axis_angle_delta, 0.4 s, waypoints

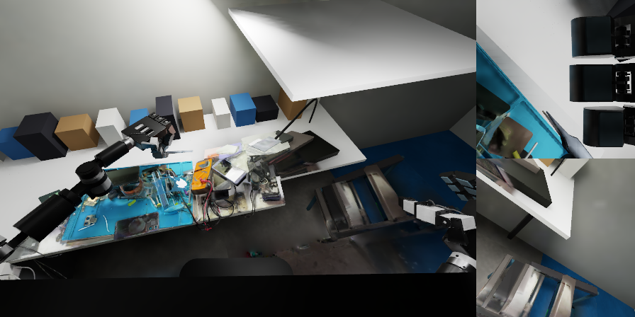R 296 -491 269, 62 20 -76, -18 98 11, 114, tips -112 -40 144, -161 -173 131, -136 -196 131, -110 -215 123. L 627 299 91, -5 6 -100, 99 11 -4, 7, tips -112 73 124, -92 90 116, -63 101 115, -40 119 109. Base. Camera 44 4 760, 63 -2 -78, -2 -100 1

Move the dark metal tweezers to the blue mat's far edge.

right position: 0.0 0.0 0.0; rotation: -0.72 -0.37 0.59 0.1; thumb: 0.0 0.0 0.0; index: 0.0 0.0 0.0; middle: 0.0 0.1 0.0; ring: 0.0 0.1 0.0
left position: 0.4 -0.5 -3.4; rotation: -0.34 0.83 -0.45 0.7; gripper: 0.7; thumb: 0.1 -0.1 0.1; index: 0.0 0.0 0.0; middle: 0.0 0.0 0.0; ring: 0.0 0.0 0.0
base: 0.0 0.0 -0.1
